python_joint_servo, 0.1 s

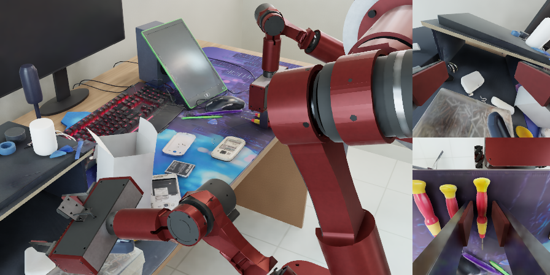R joints 137 -68 -126 -92 46 118 -141, 394 -292 15, 0 0 -100, 0 100 0, 25. L joints -68 -97 104 -140 20 53 -24, 467 432 147, 93 3 -38, 14 -95 28, 92. Camera -88 859 716, 44 -73 -52, -86 -51 0
right.servo_j([2.395, -1.188, -2.194, -1.605, 0.800, 2.059, -2.467])
right.gripper.move(0.025)
left.servo_j([-1.192, -1.686, 1.816, -2.450, 0.348, 0.917, -0.421])
left.gripper.move(0.092)

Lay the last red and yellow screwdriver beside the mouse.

right.servo_j([2.395, -1.188, -2.194, -1.605, 0.801, 2.058, -2.468])
right.gripper.move(0.023)
left.servo_j([-1.196, -1.682, 1.816, -2.456, 0.345, 0.925, -0.421])
